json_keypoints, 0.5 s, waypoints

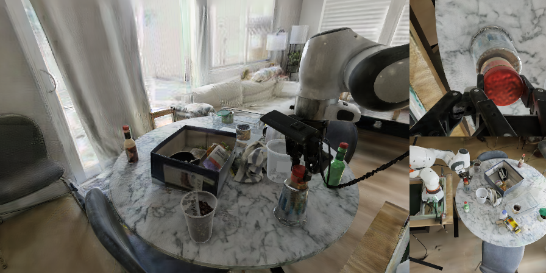R 308 36 165, -2 0 -100, 93 -36 -2, 45. Camera 117 507 506, 71 -54 -45, -61 -79 -3
{"arm": {"points": [311.0, 36.0, 284.8, 278.0, 47.3, 165.5, 338.4, 24.3, 164.1]}}

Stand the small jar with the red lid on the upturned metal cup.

{"arm": {"points": [313.1, 37.2, 282.8, 270.8, 53.4, 162.8, 355.2, 21.3, 162.7]}}
